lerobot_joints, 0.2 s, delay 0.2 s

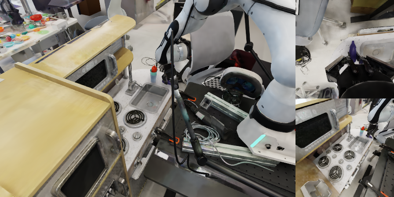R joints -30 61 -5 -98 11 160 -39, 513 -354 27, 0 0 -100, 6 100 0, 27. Camera 186 539 769, 34 -64 -69, -88 -47 0
{"j1.pos": -29.6, "j2.pos": 61.4, "j3.pos": -4.8, "j4.pos": -97.5, "j5.pos": 11.3, "j6.pos": 160.0, "j7.pos": -39.4, "grip.pos": 31}

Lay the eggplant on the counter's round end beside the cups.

{"j1.pos": -30.0, "j2.pos": 63.4, "j3.pos": -4.3, "j4.pos": -94.2, "j5.pos": 10.2, "j6.pos": 158.4, "j7.pos": -38.7, "grip.pos": 0}
